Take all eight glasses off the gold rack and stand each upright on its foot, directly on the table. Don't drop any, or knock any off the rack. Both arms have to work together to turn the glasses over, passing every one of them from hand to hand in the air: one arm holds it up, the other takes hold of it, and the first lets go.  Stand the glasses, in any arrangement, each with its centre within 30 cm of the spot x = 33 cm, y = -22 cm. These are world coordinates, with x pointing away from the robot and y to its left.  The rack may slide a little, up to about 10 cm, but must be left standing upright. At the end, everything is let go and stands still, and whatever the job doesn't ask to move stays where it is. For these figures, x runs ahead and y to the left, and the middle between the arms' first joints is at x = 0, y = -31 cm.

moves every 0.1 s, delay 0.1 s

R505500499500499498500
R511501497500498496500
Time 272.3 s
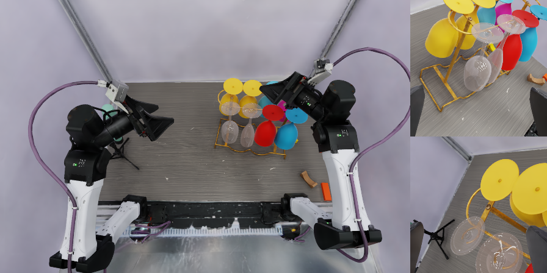C561 R547632367443508582568562541087 L467627342577504564562469428087

R523502494500496490500
R533501491500494485500
R538499487502492479500
R537501482502489476500
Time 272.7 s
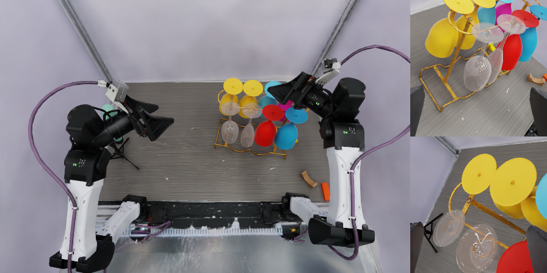C561 R556634368445515583573557538087 L467627342577504564562469428087

R523504481502488481500
R521510481502487480500
R522515480502487478500
R527518480504488475500
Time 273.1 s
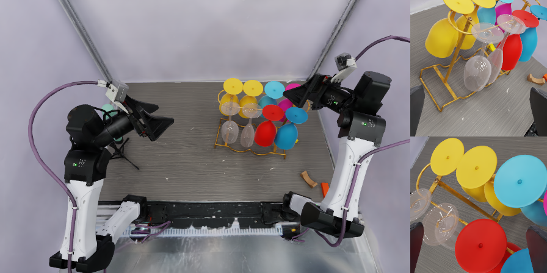C561 R568635365445524580580542542087 L467627342577504564562469428087

R527521481506489475500
R515521482505488481500
R506519483505488485500
R503515486505489488500
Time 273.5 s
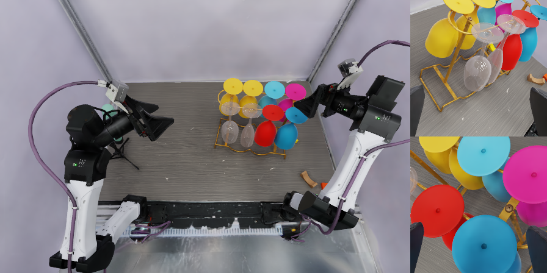C561 R577641362447534578585523547087 L467627342577504564562469428087

R502514488504490490500
R502514490503492492500
R500513491502493495500
R499509493502494497500
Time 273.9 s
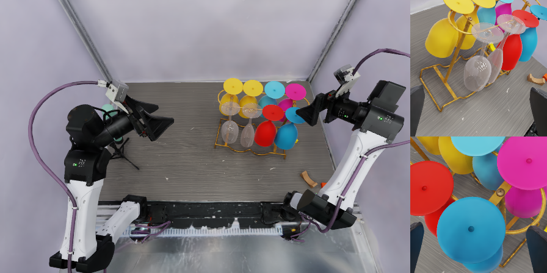C561 R580645359447538575584512553087 L467627342577504564562469428087

R498507494502495498500
R497506494502495499500
R496507493501495499500
R496507493502495499500
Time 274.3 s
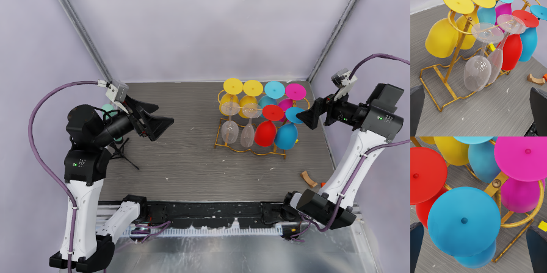C561 R581649358446540574583508555087 L467627342577504564562469428087

R495504493502495500500
R495502494502496501500
R494498494502497502500
R494497495502497502500
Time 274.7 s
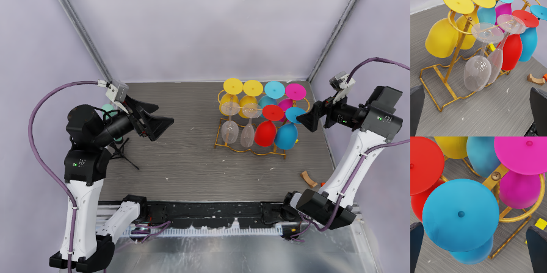C561 R582650358446541573582506557087 L467627342577504564562469428087

R494497495501497503500
R494497495501497503500
R494497495501498502500
R495497497
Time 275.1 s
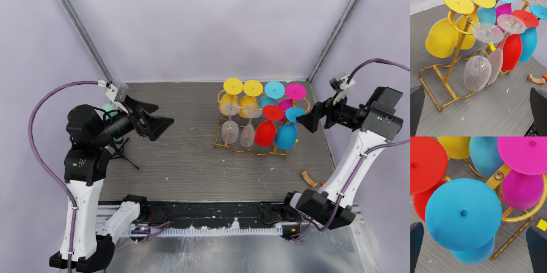C561 R581650357445540573581507558087 L467627342577504564562469428087

R497498498
R498499499
hold
hold
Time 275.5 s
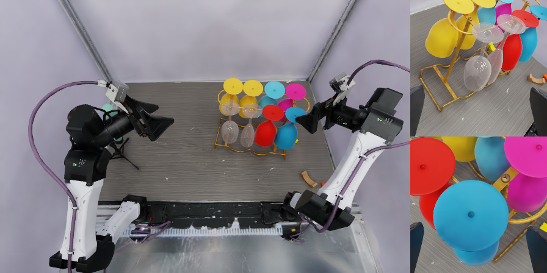C561 R580649356444539573581506559087 L467627342577504564562469428087

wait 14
R502503503499501498500
R502506505497503497500
R498509507496503495500
R493511508496502493500
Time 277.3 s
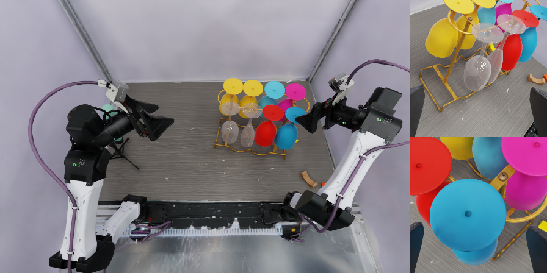C561 R580651357445541573581507558087 L467627342577504564562469428087

R492510508498501494500
R493507507500501495500
R496505507501502497500
R496504508502501498500
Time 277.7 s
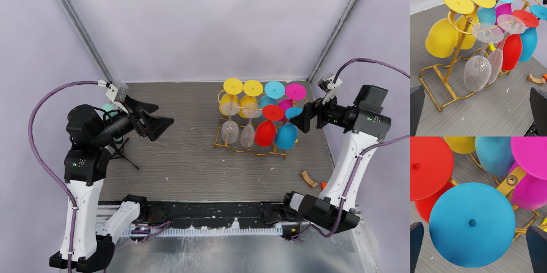C561 R577655359446546570581506559087 L467627342577504564562469428087

R497501506502501498500
R498500506503501498500
R497501505502501498500
R497502504
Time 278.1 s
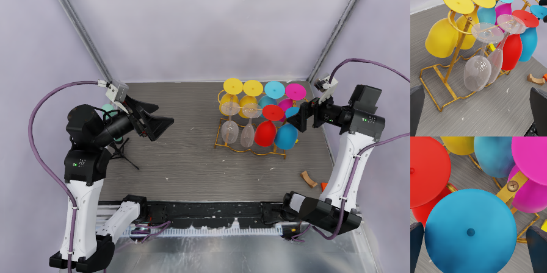C561 R576657361446546570581506559087 L467627342577504564562469428087

R496502502
R497503501501500499500
R498502500
hold
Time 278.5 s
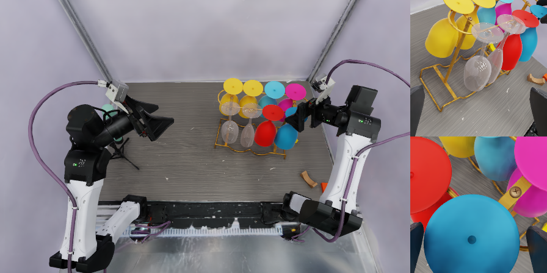C561 R574658362446546570581504559087 L467627342577504564562469428087

hold
hold
hold
hold
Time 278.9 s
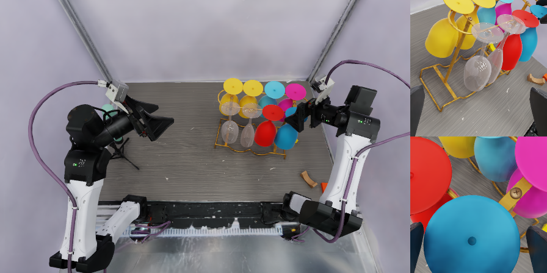C561 R574658362446546570580504559087 L467627342577504564562469428087

hold
hold
hold
R500500499499501501494
R501500499499501501494
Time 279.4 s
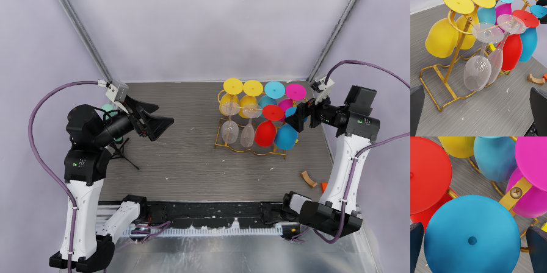C561 R574658362446546571581504559086 L467627342577504564562469428087

R501500499499501500476
R500500499500500500480
R500500499500500500486
R500500499500500500488
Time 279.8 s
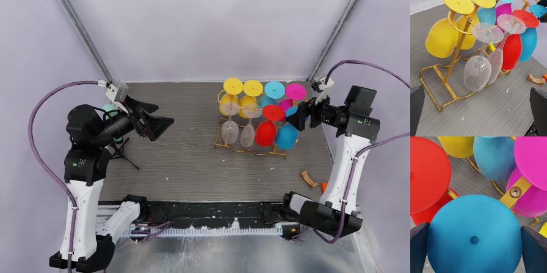C561 R574658362447546571581504558075 L467627342577504564562469428087

R500500499500500500488
R500500499500500500488
R500498498499500500490 L501500501499499498500
R499497497 L502501503497498496500
R498493496498500501490 L504501506494496491500
R498488494 L506498508493494486500
R496488489 L508495510492492481500
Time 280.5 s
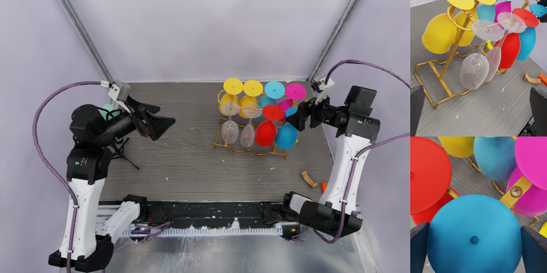C561 R574658361447547571581505558075 L468629343576505564561462431087

R495488486500499501490 L508492512491490478500
R493490480 L507490514490488476500
R492490471500499501490 L506486514491487474500
R489487460498503503490 L505485515491487474500
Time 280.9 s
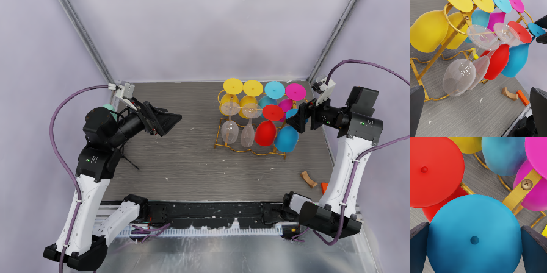C561 R573656357447548570582507557075 L472633347572503569558443442087

R487484457498505504490 L504485515491486474500
R488483468500503504490 L500483512495489479500
R484478471499506507490 L500484512494489479500
R481476473497509511490 L501485513494488478500
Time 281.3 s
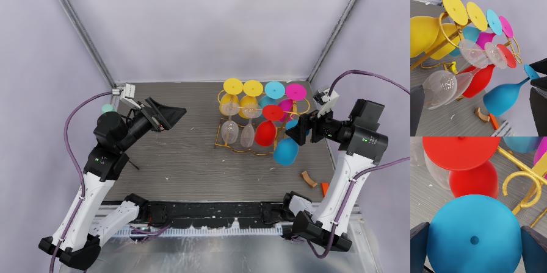C561 R570654345450550571585511552075 L475634350566499575550426455087

R484479481497508510490 L501486510496490482500
R482474484496510514490 L503488511494491481500
R479469488495511517490 L501488514493489479500
R478461494495513522490 L502489516491488476500
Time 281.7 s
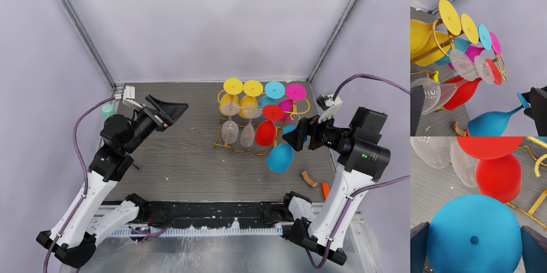C561 R565649337451548573587522544075 L477633352559496581541416466087

R479456500494514525490 L506492516489488474500
R483450508496515526490 L506493517488487473500
R486446515497515527490 L504492518488486473500
R490446524498514528490 L502491517489486472500
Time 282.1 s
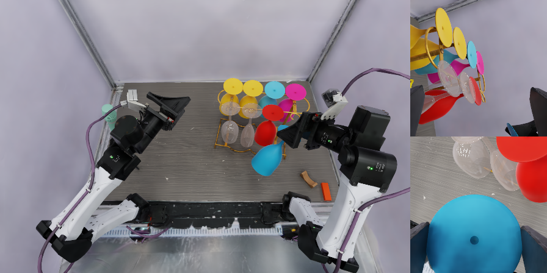C561 R557638333448542575583547531075 L481635357549497587524404483087

R492447530498514529490 L501492518489486472500
R493450536499513529490 L500491516490486473500
R492451538501513528490 L500490515490487474500
R492456542502513528490 L499490511493490479500
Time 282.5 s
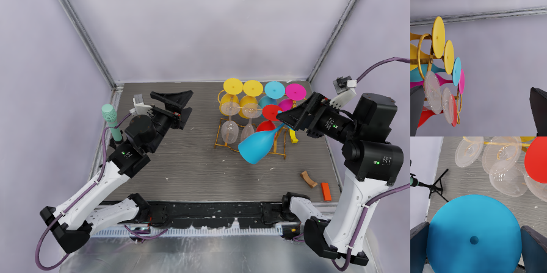C561 R555629339448536577572567517075 L483637361540500592507400497087

R492458545504514527490 L497488509495491482500
R491466550505516527490 L495484505499494487500
R489475555504517528490 L495483502501496490500
R486483556505517527490 L496482500503498493500
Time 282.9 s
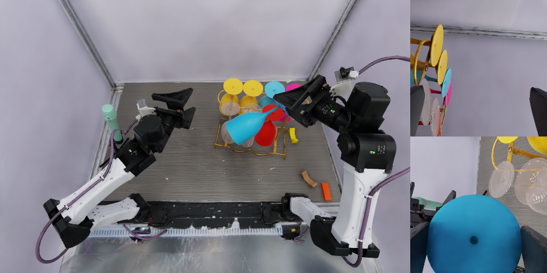C561 R550624349448528581555584506075 L484638363533503594495400505087

R484484557507519527490 L497482499503498494500
R489478545510516522490 L497483499503499495500
R489474537512516520490 L498483499503499496500
R491471530514515518490 L498484499503500497500
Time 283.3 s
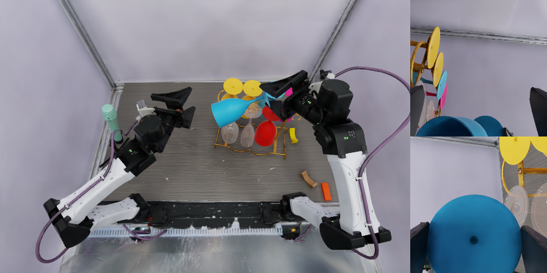C561 R543631363454525585536593492075 L484638364531502595492400505087

R489475527513513516490 L498486499503500497500
R488478523511511514490 L499491499
R493476521511510513490 L500497500
R495475519511509512490
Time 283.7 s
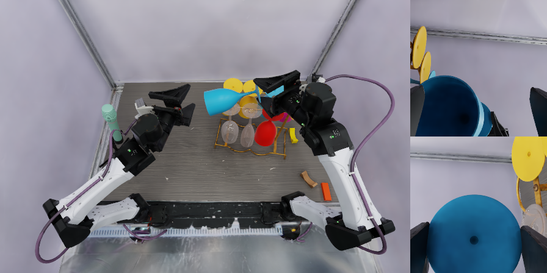C561 R538632368460519590526596492075 L483634363531499595489401502087

R495479517510507510490
R494481515509506509490
R493481513509505508490
R493482512509505507490
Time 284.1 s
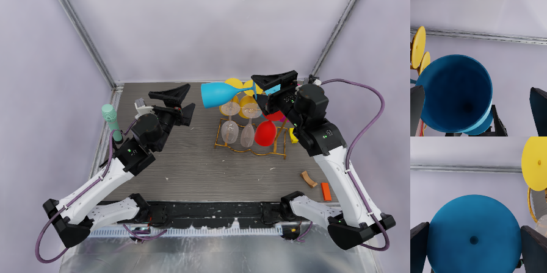C561 R536632370462516591521598492075 L483634363531499595489401502087

R493483512508505507490
R496482511508504506490
R498482510508503506490
R500481508508503505490
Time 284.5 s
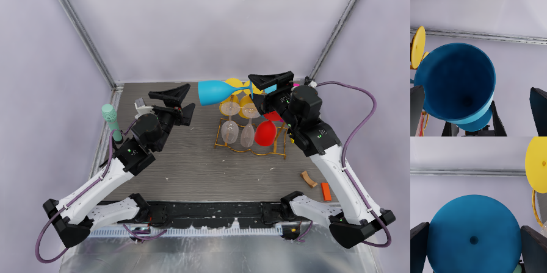C561 R534633371464514592518598492075 L483634363531499595489401502087

R499481507508502504490
R499480506508502504490
R499480506508501504490
R499482505507501504490
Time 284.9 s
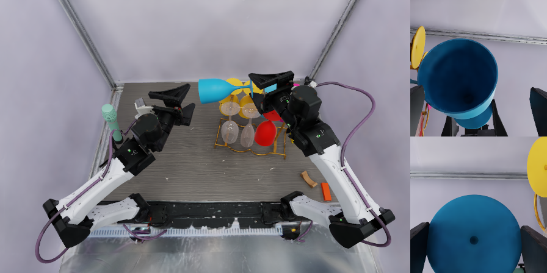C561 R535632372465512593516598493075 L483634363531499595489401502087

R499485503506501503490
R499488501504501502490
R500492500
R500496500
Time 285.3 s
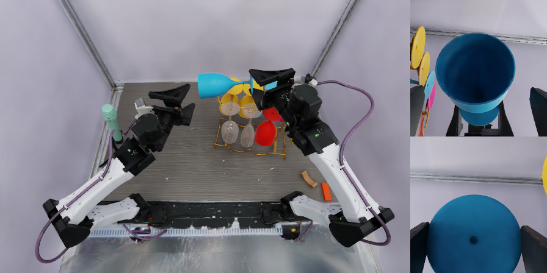C561 R534629373466507594514599498075 L483634363531499595489401502087

R501497500
R501498500
R501498499
R501498499
R501498499
R501498499
R501498499
hold
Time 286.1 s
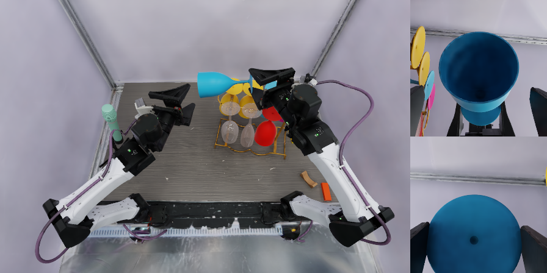C561 R534628373466506594514599498075 L483634363531499595489401502087

hold
hold
R500502499
R500502499
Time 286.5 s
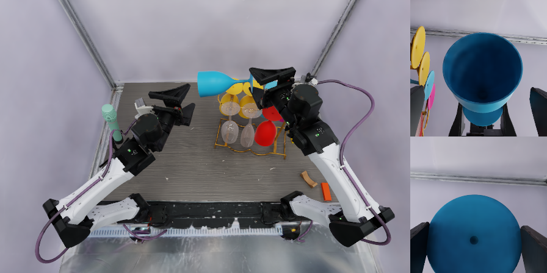C561 R534627373466506594513599499075 L483634363531499595489401502087

hold
hold
hold
hold
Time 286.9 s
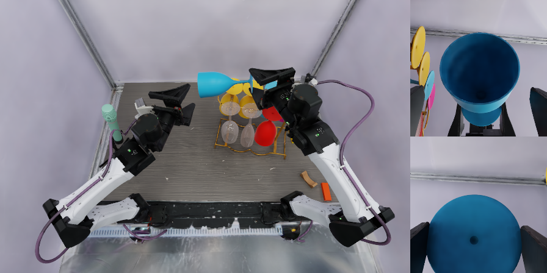C561 R534628373466507594514599498075 L483634364531499595489401502087

hold
L504498500500497500500
L509496501501495500500
L522494500501495501500
L532493498501496501500
L528490499502496500500
L529488501502497499500
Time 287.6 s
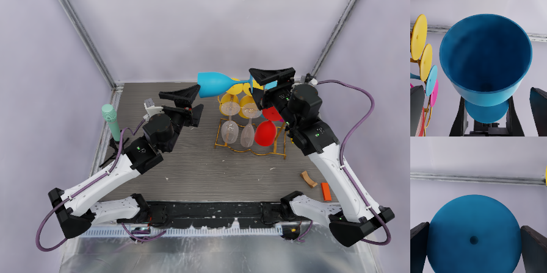C561 R534628373466507594514599498075 L493634362531501595491400504087

L527488505503497499500
L524488505503498498500
L521491510502499499500
L517493512502500499500
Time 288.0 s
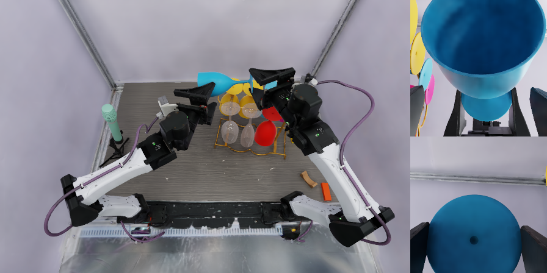C561 R534628373466507594514599498075 L503633363531501595492400503087

L512491515
L509493515
L503495515
L500494514
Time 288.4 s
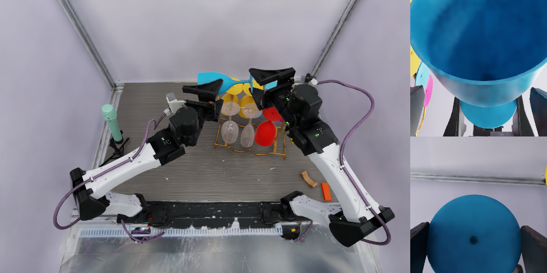C561 R534628373466507594514599498075 L508632367531501595492400503087

L500493512
L501493509
L500494509
L499496510
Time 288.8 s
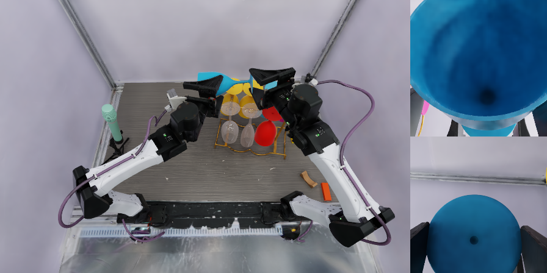C561 R534628373466507594514599498075 L508632370530501595492400503087

L498495510502500499500
L498495508
L499496505
L499496503
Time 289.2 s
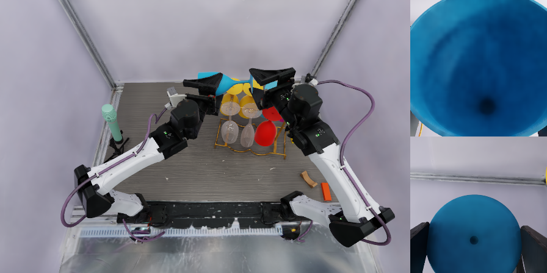C561 R534628373466507594514599498075 L508632372530500595492400503087

L499496503
L499496503
L499496503
L499496502
L500497501
L500498500
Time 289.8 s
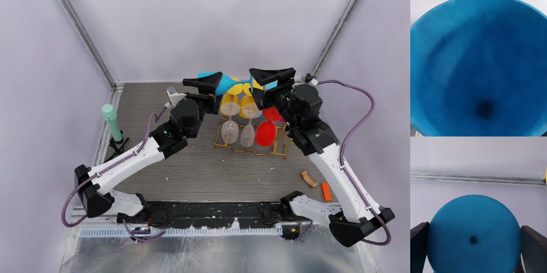C561 R534628373466507594514599498075 L507631373530499595491400502087

hold
hold
hold
hold
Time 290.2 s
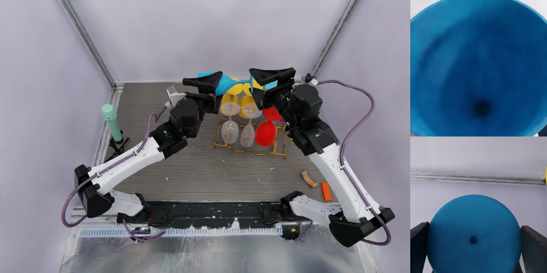C561 R534628373466507594514599498075 L507631373530498595491400501087

L500501500499500501474
L500501500499500500474
L500501500499500500481
L500501500499500500485
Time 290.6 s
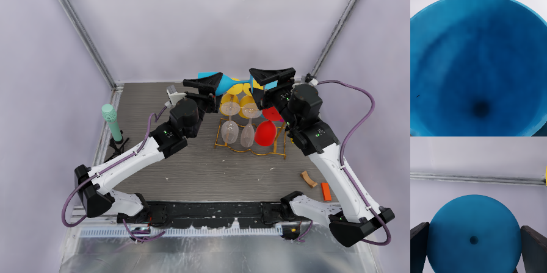C561 R534628373466507594514599498075 L507631373530498595491400501076

L500501500499500500485
L500501500499500500486
hold
hold
R499500501500500500514
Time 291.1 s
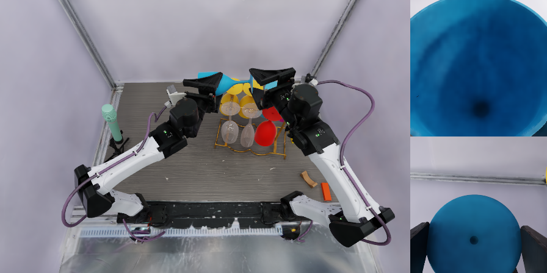C561 R534628373466507594514599498075 L507631373530499595491400501076

R500500501500500500513
R500500501501500500512
hold
hold
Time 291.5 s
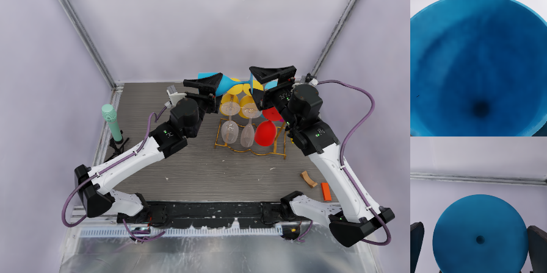C561 R534627373466506594513599498086 L507631373530500595491400503076

R499502500
R499502500
R504502499 L496499500501500501490
R508501498 L493500501
R515501495500499498500 L482500508502500505490
R522501493500498496500 L472501515502500509490
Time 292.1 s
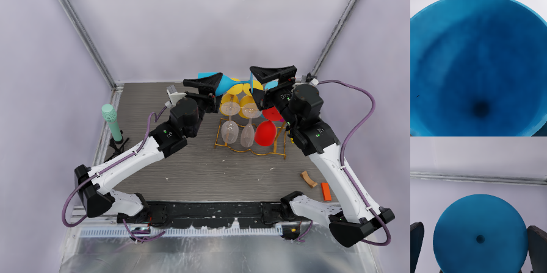C561 R535627373466505594513599499086 L507631374531500595491400503076

R523504492501496492500 L462503522503500515490
R518509491501493487500 L460503523503501519490
R509515492500491485500 L468500517504504518490
R504520494499489482500 L472499516504506519490
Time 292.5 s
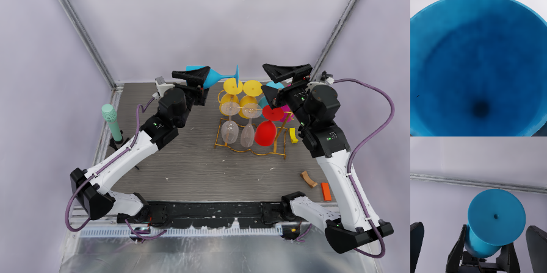C561 R544624371466501594517598505087 L494634385527504596505400503076

R503521494500488479500 L474496517505507520490
R502519494500488480500 L476495516506507519490
R503518493501487478500 L479502520506507521490
R504516493502486477500 L483512524505507523490
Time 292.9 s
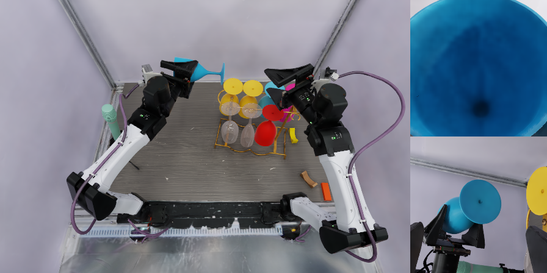C561 R546627371460504591530595509087 L484633391528505596518402499076

R503513494502488480500 L490516521503507521490
R504514494503487479500 L492521523504506522490
R503516493503486478500 L495522522505507523490
R504514494502489481500 L497514518506506520490
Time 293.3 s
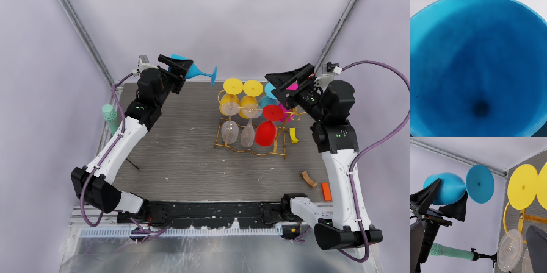C561 R549629369451508587547587518087 L479641400531512594540408498076

R505514494502488480500 L498517521507505520490
R504515492502487479500 L501518522508505521490
R505514494501489481500 L501513519509504518490
R505516493502489481500 L503517521509504519490
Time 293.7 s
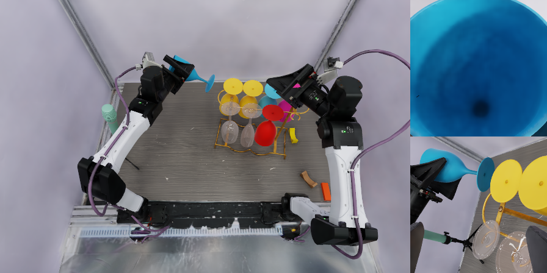C561 R551630369446511584557577526087 L478650406532517593554416497076

R505518492501488481500 L504518522510504519490
R506517493501489482500 L505515520510503518490
R506516493502489481500 L507520521510503519490
R505518492502488481500 L508523522510503520490
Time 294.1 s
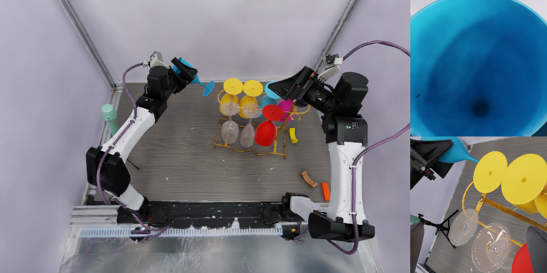C561 R554632368442516580567566535087 L479660412533521592568427493076

R505518492501489482500 L508520520510503518490
R506518492501489482500 L511523520510503519490
R506520491501488481500 L512525520510503520490
R505520491501489482500 L513521518510502519490
